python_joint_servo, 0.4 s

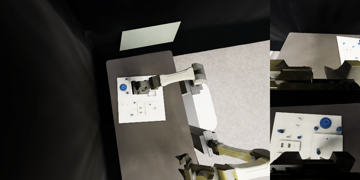R joints -3 113 91 -42 -1 2, 438 -267 72, 42 -1 -91, -7 -100 -2, 34. L joints -1 71 72 -42 0 -1, 332 244 223, 74 -2 -67, -1 -100 2, 73. Camera 520 -124 1058, -2 -16 -99, -98 20 -1
right.servo_j([-0.046, 1.978, 1.584, -0.736, -0.011, 0.028])
right.gripper.move(0.034)
left.servo_j([-0.012, 1.244, 1.248, -0.737, 0.007, -0.018])
left.gripper.move(0.073)

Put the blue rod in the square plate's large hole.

right.servo_j([-0.069, 2.014, 1.647, -0.741, -0.006, 0.000])
